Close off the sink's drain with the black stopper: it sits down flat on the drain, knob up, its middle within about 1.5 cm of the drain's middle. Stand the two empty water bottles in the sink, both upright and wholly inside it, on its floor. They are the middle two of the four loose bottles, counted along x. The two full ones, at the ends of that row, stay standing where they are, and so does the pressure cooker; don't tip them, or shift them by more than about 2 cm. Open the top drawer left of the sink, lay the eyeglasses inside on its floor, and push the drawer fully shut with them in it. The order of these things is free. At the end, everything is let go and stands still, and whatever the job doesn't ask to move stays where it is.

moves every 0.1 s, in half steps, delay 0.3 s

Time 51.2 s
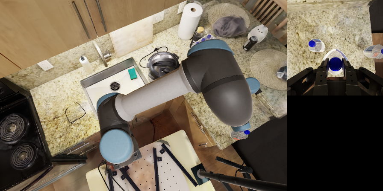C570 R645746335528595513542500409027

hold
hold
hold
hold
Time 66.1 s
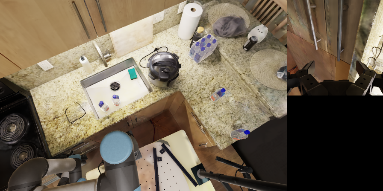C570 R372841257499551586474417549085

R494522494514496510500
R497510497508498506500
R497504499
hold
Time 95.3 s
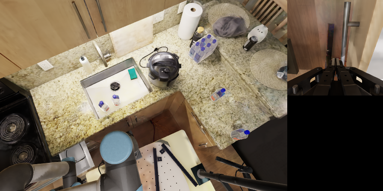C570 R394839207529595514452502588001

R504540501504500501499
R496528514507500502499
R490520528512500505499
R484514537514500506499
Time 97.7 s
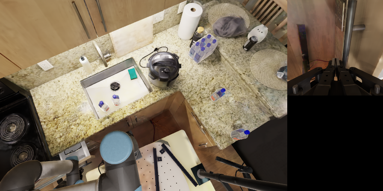C570 R384848228516589542454469583001

R479506545515500508499
R479506545513500508499
R477508545514500510499
R477508547514500510499
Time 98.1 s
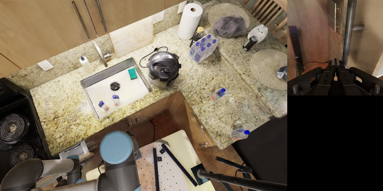C570 R380848234513587548455462581001

R477506547516500510499
R477506547516500510499
R476506550516500510499
R479506545514500510499
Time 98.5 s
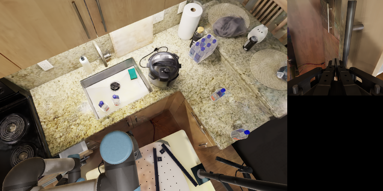C570 R378849238509585552457456579001

R479506545514500510499
R479506545514500510499
R477506547514500510499
R477506547516500510499
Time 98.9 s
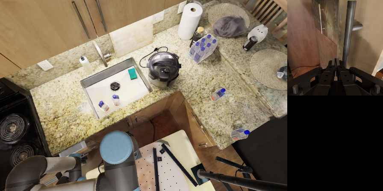C570 R375849244505581558459449575001

R478506549516500510499
R478506549516498510499
R478506549516498510499
R479504545514498510499
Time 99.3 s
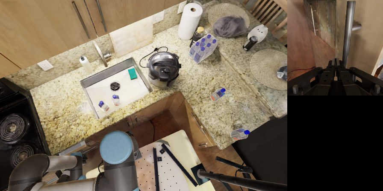C570 R372849249502578563461443572001

R480504542513500508499
R481504540513500508499
R482504537511500507499
R484504535511500507499
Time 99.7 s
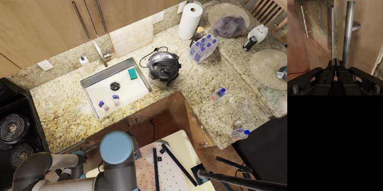C570 R369849254498574567463437568001

R487504531510500505499
R488504529508500506499
R490504526508500506499
R491504524508500504499
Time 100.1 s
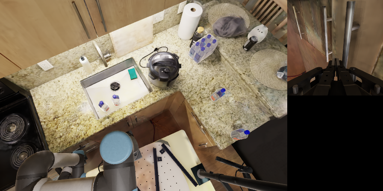C570 R367850258496571571464433565001

R490504522506500504499
R492504521506500504499
R493504519505500503499
R495504518
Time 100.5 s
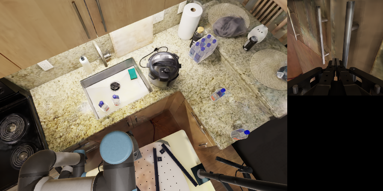C570 R366850261494568573466430563001

R495504516505500503499
R496504514
R496504514
R498502513
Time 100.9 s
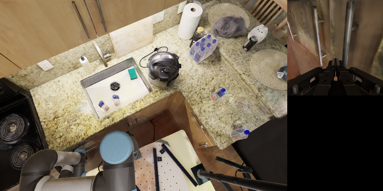C570 R365850262493567574466429561001

R498502513503500501499
R497502511
R497502511505500503499
R497502511
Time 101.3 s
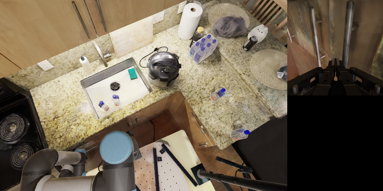C570 R364850264493566575467428561001

R497502511
R497502511
R497502511
R498502513503500503499
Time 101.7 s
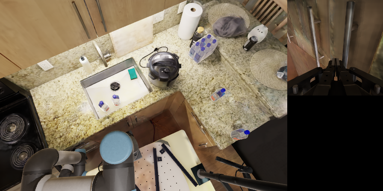C570 R363850264492565576467427560001

R497504511
R499502509
R501502508
R500502506
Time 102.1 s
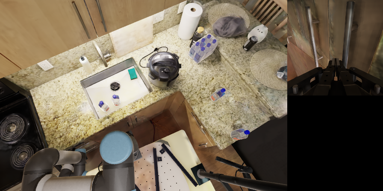C570 R363850265492564576468426559001

R502502506
R502502506
R502502506
R502502506
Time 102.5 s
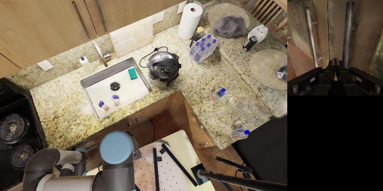C570 R363850266491564576468425559001

R502502506
R505482482
R507462458
R519428435497502497514
R529402421491502492512
R541388432482502489531
R552384447476500485531
R558386465471500482540
R564388475469500481538
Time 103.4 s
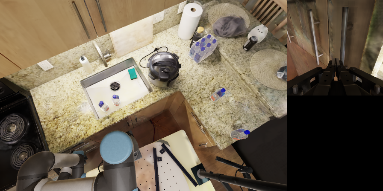C570 R364843259492565576468426560006

R563388482466502479540
R565388486466502479539
R559398487469502481540
R553406489472502484533
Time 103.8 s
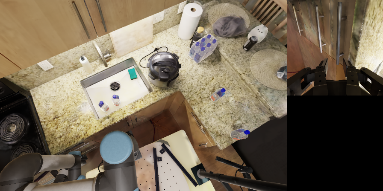C570 R372828253498574567462437568044

R540432494479500488523
R526456496487500492515
R515476500492500496500
R506488500
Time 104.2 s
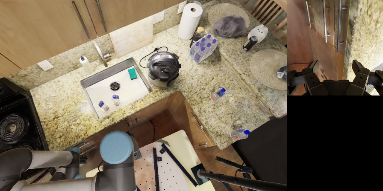C570 R379816252504582557459450576081

R503494501
hold
hold
hold
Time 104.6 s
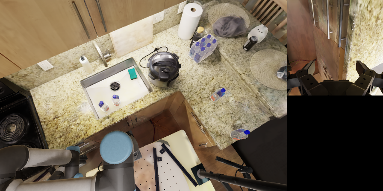C570 R381813252506584554458453577085

hold
hold
hold
hold
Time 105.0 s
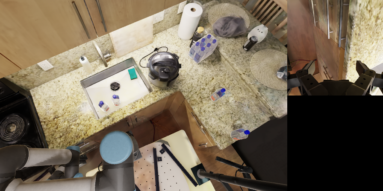C570 R381812252506584554458453577085

hold
hold
hold
hold
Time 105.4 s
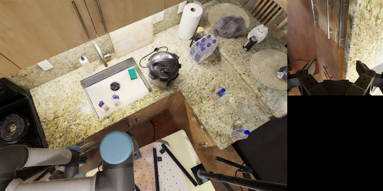C570 R381812252506584554458453577085

hold
hold
hold
hold
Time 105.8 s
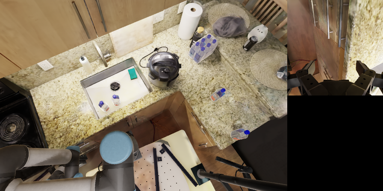C570 R380812252506584554458453577085

hold
hold
hold
hold
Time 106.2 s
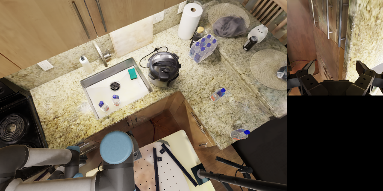C570 R380812252505584554458453577085

done
